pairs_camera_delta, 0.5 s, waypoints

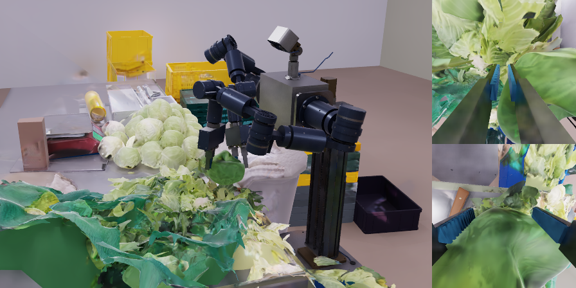R 104 87 1883, 13 99 -3, 34 -7 -94, 85. L -29 85 1788, -12 95 28, 39 -22 90, 12. Camera 880, 0 -94 -34

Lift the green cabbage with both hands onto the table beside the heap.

R: position x=-5 y=-3 z=-3 rotation rx=-1.1 ry=+1.5 rz=+1.0 grip=+1 | L: position x=+3 y=-2 z=+1 rotation rx=+0.9 ry=+1.4 rz=-0.5 grip=+2
